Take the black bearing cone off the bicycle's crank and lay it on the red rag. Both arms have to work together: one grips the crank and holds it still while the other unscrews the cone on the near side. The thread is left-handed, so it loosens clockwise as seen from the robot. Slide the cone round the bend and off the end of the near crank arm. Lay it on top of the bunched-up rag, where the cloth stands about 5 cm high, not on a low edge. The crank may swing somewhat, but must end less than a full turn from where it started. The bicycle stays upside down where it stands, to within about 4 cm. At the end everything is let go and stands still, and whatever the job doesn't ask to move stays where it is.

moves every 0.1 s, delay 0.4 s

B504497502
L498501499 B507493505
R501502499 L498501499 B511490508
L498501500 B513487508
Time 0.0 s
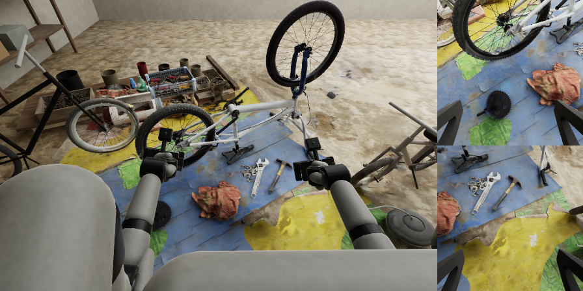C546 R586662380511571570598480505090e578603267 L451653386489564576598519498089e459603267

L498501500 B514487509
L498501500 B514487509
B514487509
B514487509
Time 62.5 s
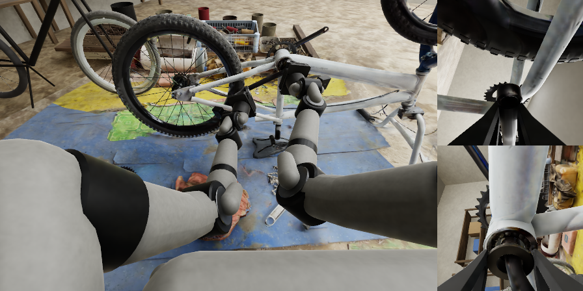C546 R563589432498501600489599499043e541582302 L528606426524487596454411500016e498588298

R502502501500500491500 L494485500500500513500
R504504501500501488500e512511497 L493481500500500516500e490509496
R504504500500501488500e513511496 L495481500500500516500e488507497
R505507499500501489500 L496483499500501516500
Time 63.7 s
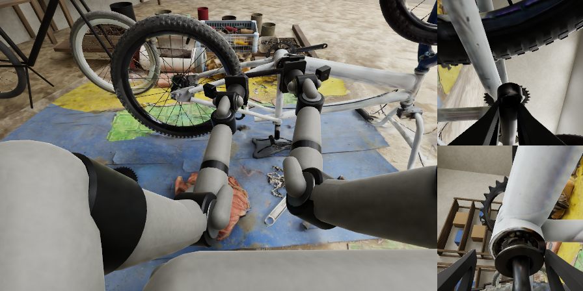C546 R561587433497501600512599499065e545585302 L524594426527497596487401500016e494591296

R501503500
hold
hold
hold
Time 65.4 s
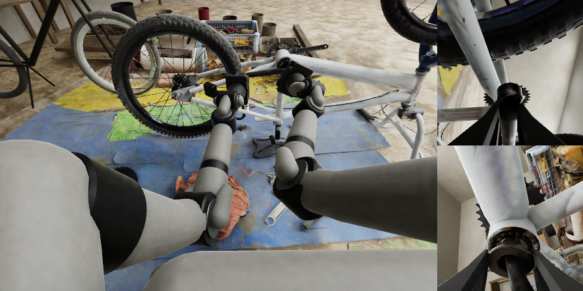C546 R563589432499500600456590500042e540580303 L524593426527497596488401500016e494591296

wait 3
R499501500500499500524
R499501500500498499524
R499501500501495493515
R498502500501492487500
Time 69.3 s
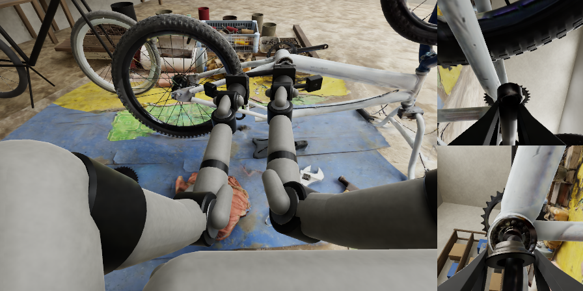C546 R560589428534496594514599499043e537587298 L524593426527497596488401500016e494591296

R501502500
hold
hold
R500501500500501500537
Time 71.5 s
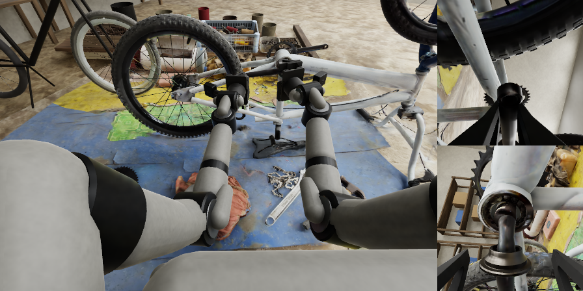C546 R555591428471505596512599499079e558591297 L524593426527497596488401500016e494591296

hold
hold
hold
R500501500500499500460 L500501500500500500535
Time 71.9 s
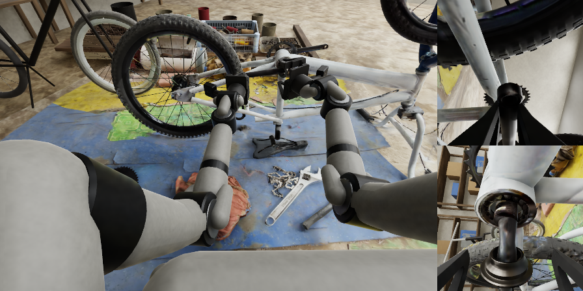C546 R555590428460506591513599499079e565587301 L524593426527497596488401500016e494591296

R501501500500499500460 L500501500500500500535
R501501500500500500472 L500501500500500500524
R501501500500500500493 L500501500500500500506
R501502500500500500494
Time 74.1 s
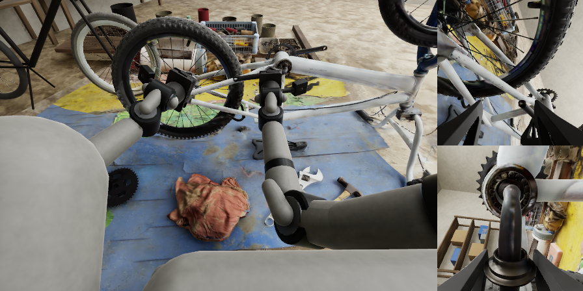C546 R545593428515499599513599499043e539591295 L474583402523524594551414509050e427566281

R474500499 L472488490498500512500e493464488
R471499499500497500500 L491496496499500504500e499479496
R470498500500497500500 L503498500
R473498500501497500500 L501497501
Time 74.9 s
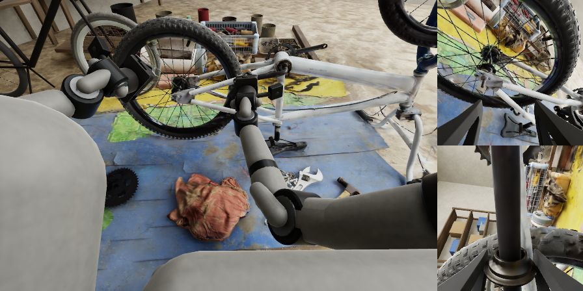C546 R527597427510501599513599498043e537589296 L454575394516534593574434511050e417540273

R478498499501498501500 L501494501
R476496499 L501495501
R476496499
R475496498e499488508 L500502499
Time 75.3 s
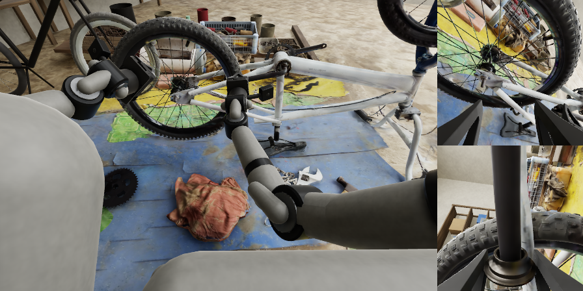C546 R520599427509501600513599498043e536587297 L454576394516535592574434512050e417539273

R485493499e503492506 Le502490501
R495490502 Le502490501
R503493502 L499495501
R501495501 L500496501
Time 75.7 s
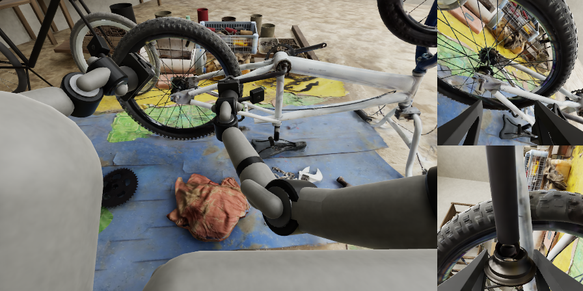C546 R512600426508501600512599498043e534585298 L454575395516533593574434511050e417538273

R500495501
R500495501
R500495501
R500497500
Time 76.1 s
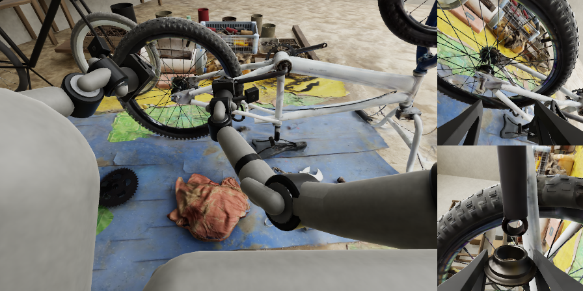C546 R509599426507501600512599499043e534583299 L454575395517534593574434511050e418536273

R500498500
R500498500
R500498500
hold
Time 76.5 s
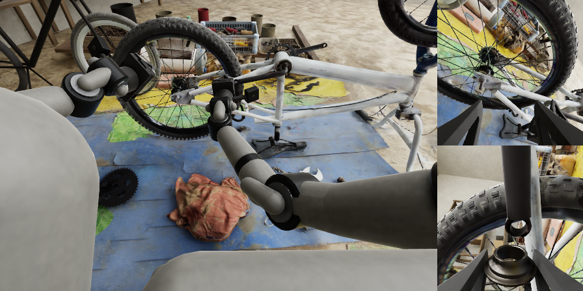C546 R509598426507500600512599499043e535583299 L454575395517533593574434511050e418536273

hold
R499505492499495493500
R498511483498491486500
R499522477496490483500
R503530477495491484500
R502526477496491484500
R499521478498490483500
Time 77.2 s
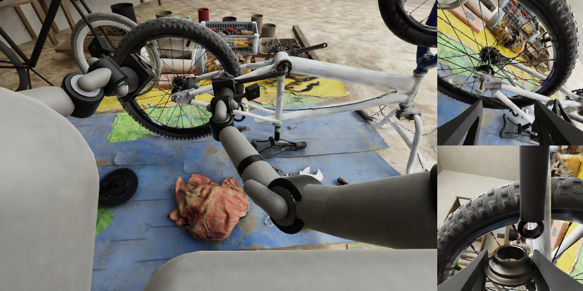C546 R509596425503497600518598503043e537586298 L454575395517534593574434511050e418536273

R497524477498490483500
R497528477497491483500
R495531476496491483500
R495529476496491483500
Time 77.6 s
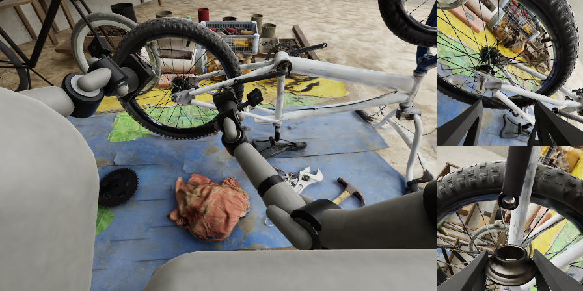C546 R507604415486501599542590505043e549596291 L454575395517534593574434511050e418536273

R495528476497491483500e516508486
R495529476497491483500e513508485
R494530475497491484500
R495529475497491484500
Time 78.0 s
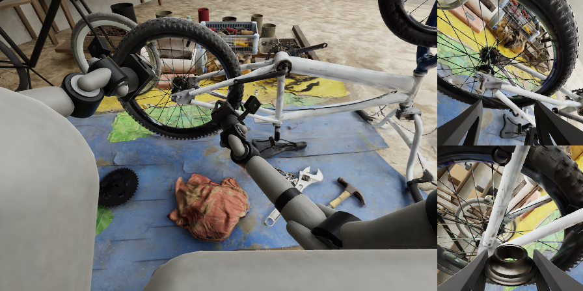C546 R505613407475507597559580510043e558599287 L454575395517534593574434511050e418536273

R495528476497491483500
R496527477498491483500
R495525477498490483500e508503490
R496523479498491483500e506504490
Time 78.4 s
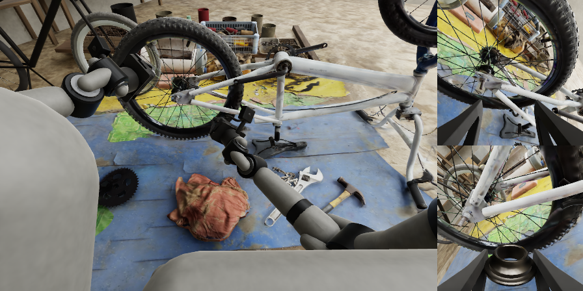C546 R502624398464515592574565518043e564601283 L454575395517534593574434511050e418536273

R495524478498492485500
R494528475498491484500
R494528475498490483500
R497525479498491483500e502502493
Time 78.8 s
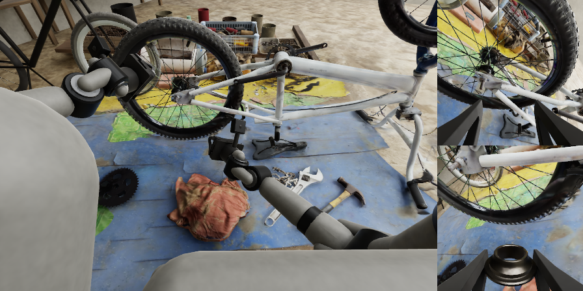C546 R499635388456528585585544529043e570602281 L454575395517534593574434511050e418536273

R499524480499492482500e499504492
R495524477498491484500
R490526474498490485500
R494527476498490484500e496503494
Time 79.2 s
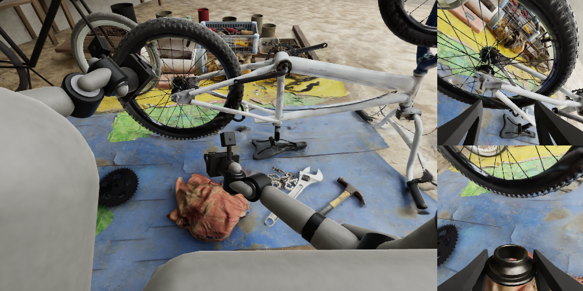C546 R495645378451539578587528540043e572602279 L454575395517534593574434511050e418536273

R500529482499493487500e492506490
R497529483499496493500
R495526485499498496500
R496522487
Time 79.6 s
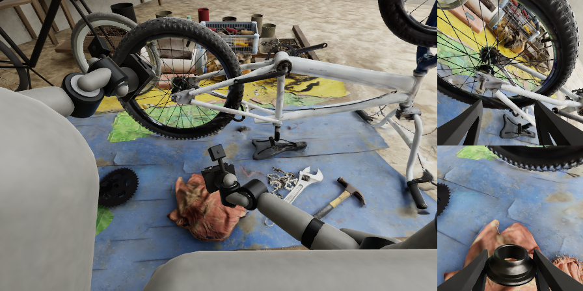C546 R493656369452552571585509552043e572603278 L454575395517534593574434511050e418536273

R497517491e488508487
R498516492499499499500e488509485
R499515492
R497511494
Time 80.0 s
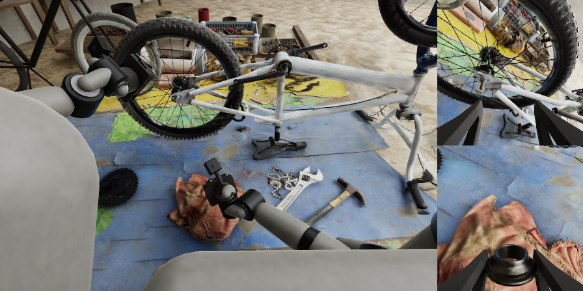C546 R493666364454557568583499556043e569605275 L454575395517534593574434511050e418536273

R499508496
R500507497e492504490
R500507496e491505489
R498508494
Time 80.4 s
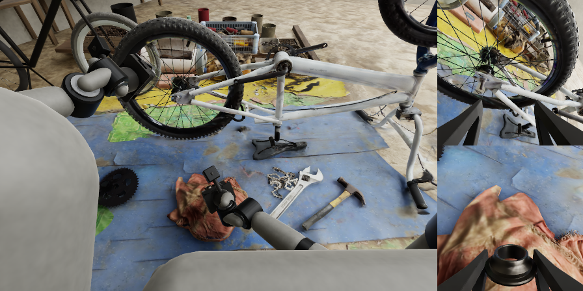C546 R492672362453558567581499558043e566607272 L454575395517534593574434511050e418536273

R497506495
R497503497
R498502497
R499501498
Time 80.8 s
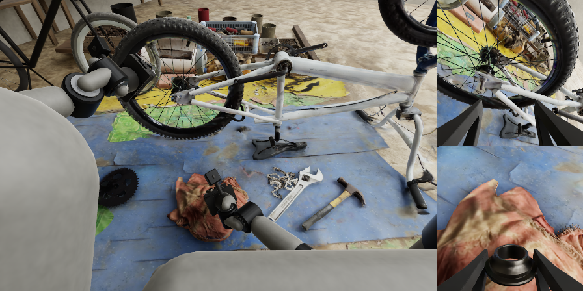C546 R493676361454558567582498557043e564608270 L454575395517534593574434511050e418536273

R499500498
R499500498
R499500498
hold
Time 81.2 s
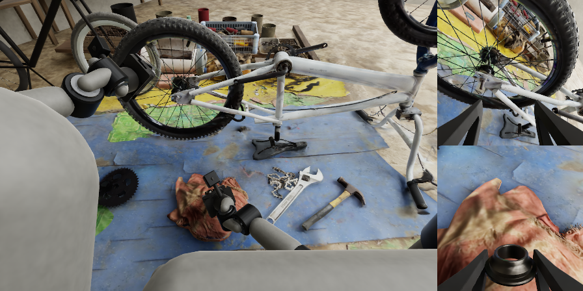C546 R492677360453558567582499558043e563609269 L454575395517534593574434511050e418536273

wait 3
R500502500e500502500 L500502500e500502500
R500505500e500505500 L500505500e500505500
R501507500e501508500 L500507500e500507500
R501509500e501510500 L500508500e500509500
R501510499e502511500 L500510500e500510500
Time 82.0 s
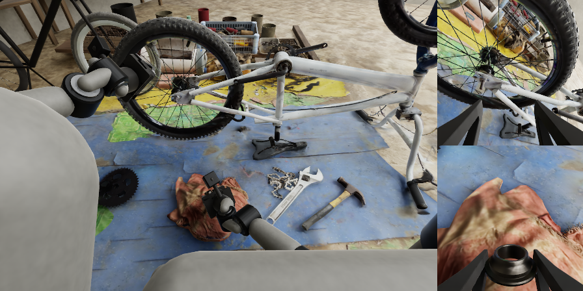C546 R492677360453558567582499558043e563609269 L454575395517534593574434511050e418536273

R501511500e501512500 L500510500e500511500
R501511500e502512500 L501510500e500510500
R501511500e501512500 L501510500e500511500
R501508500e502509500 L500508500e500508500
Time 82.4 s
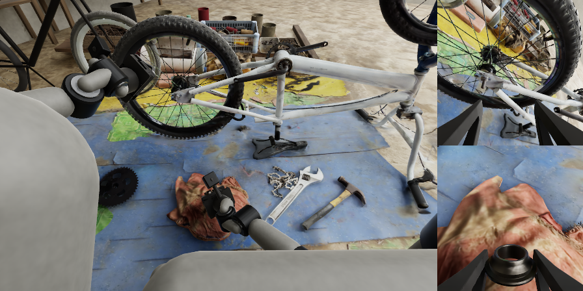C546 R492677360454558567582499558043e562609269 L454576395517534593574434511050e418536273

R501507500e502508500 L500507500e500507500
R501505500e502505500 L501505500e500505500
R501505499e502505500 L500505500e500505500
R501504500e502506500 L501504500e500505500
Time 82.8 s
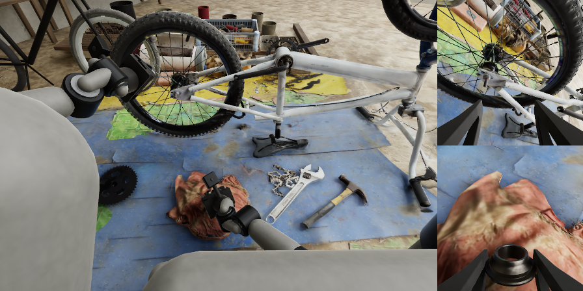C546 R486676358454558567582499557043e556607267 L448574393517534593574434510050e412535272

R501504501e502507500 L501503500e500505500
R501505501e502507500 L501504500e500505500
R501505500e502505500 L501505500e500504500
R501505499e502506500 L501505500e500504500
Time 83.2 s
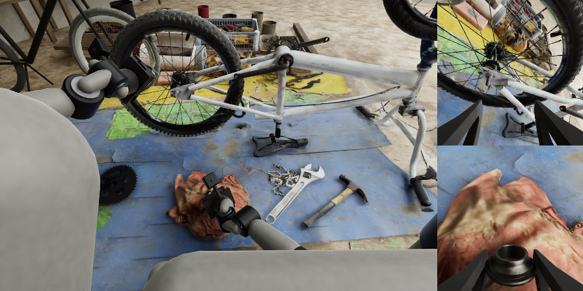C546 R487675355454558567582499557043e557606264 L449573389517534593574433511050e412534268

R501505499e502506500 L501504500e500505500
R500500500 L500500500
R500500500 L500500500
hold
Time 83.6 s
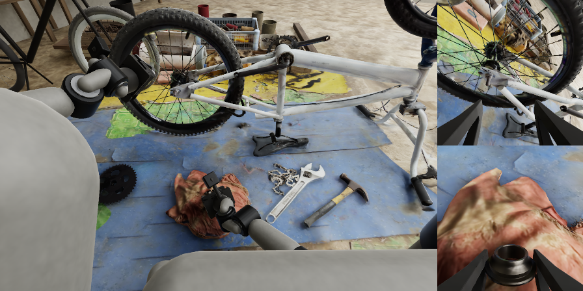C546 R487674355454558567582499557043e557606264 L449573390517534593574434511050e412534268

hold
R501502500500500500519
R501502500500500500519
R500501500500500500513
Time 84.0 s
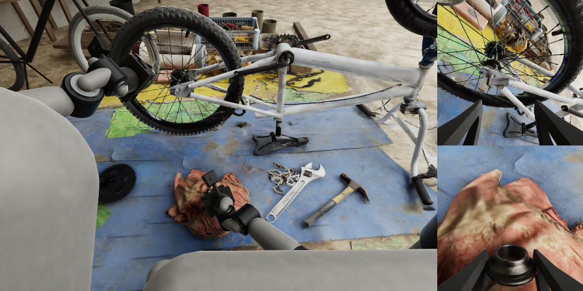C546 R489673359453558567581499558043e560606268 L450572393516534593574434512050e416533272

hold
hold
R501502500
R501502500
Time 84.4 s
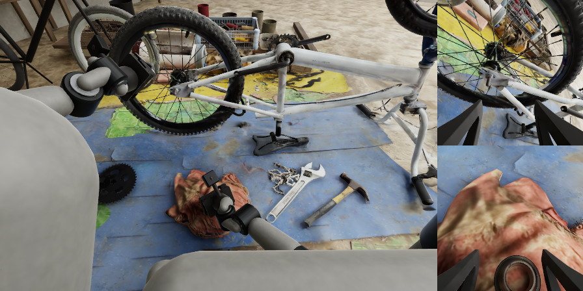C546 R489673359453558567581499558060e560606268 L450571393516533593574434511050e416533272

R502489498
R503476497
R504467498
R505469497e509505484
R506471495e505506482
R503472493
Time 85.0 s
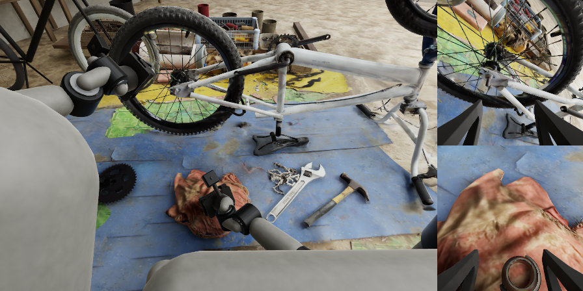C546 R489668358452558566581500559061e562606267 L450571393516533593574434511050e416532272

R502486495
R502497498
R500503498
R500504498
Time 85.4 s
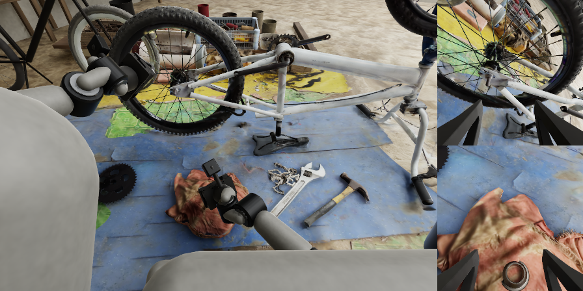C546 R490655357453557567581499558061e566607263 L450571393516533593574434511050e416533272

R499503499
R499502499
R499502499
R500502499
